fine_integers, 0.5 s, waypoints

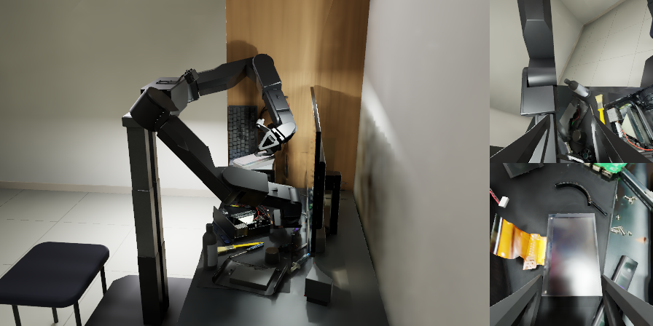R 463 -59 21, -14 65 -75, 98 21 0, 62. L 359 -27 321, -62 -73 -29, -35 59 -73, 46. Camera 477 -1704 884, -10 93 -34, 99 10 0
46326,-5906,2071,-15838,-19528,-5966,6194,35881,-2722,32070,10,-20406,11510,4553

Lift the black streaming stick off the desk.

46332,-5802,2365,-15787,-19490,-6040,6838,35876,-2702,32036,19,-20405,11504,4543
